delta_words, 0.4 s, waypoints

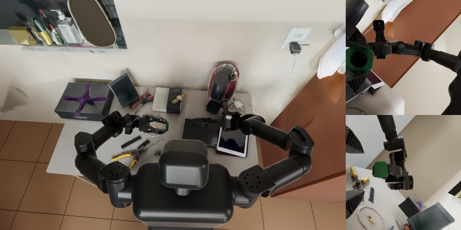R 86 992 492, -100 0 -6, -4 70 71, 59. L -64 992 475, 98 -4 -20, -10 75 -65, 41. Camera 1174, -2 88 48, 100 2 0

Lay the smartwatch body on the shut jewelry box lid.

R right 0 tipaway 0 open 1 L right 46 down 1 away 7 tipnear 3 ccw 2 tipright 5 close 10
